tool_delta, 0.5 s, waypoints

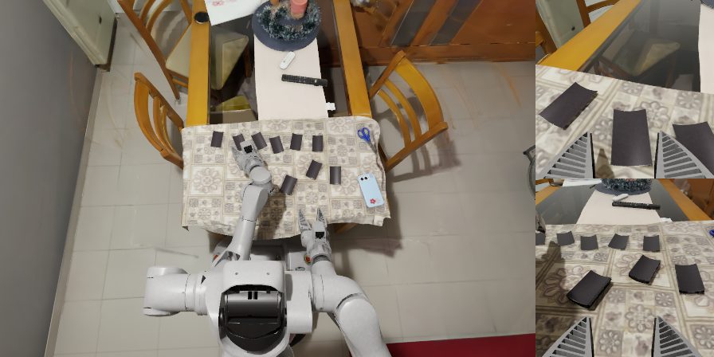R 157 1229 267, -6 57 82, 100 0 7, 64. L -129 1286 579, -32 62 72, 92 4 38, 65. Camera 1333, -1 95 31, 100 1 0

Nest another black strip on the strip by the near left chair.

R499499500500500500501 L502505507500500500501
